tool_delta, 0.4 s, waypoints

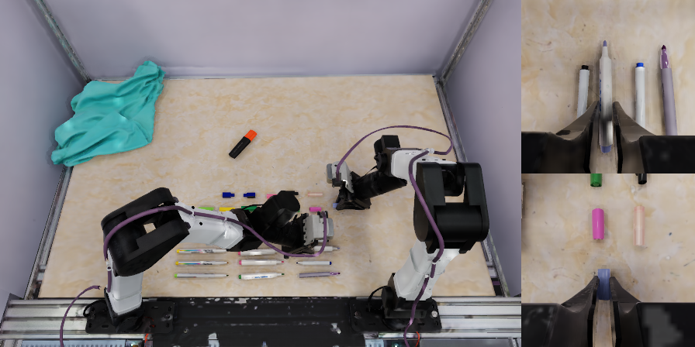R 178 947 436, -75 66 0, 1 1 100, 11. L 99 947 320, 81 59 -1, 0 -1 -100, 12. Camera 969, -3 87 49, 100 3 0

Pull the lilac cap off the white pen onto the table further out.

R502499501501502501489 L500502501500501500488
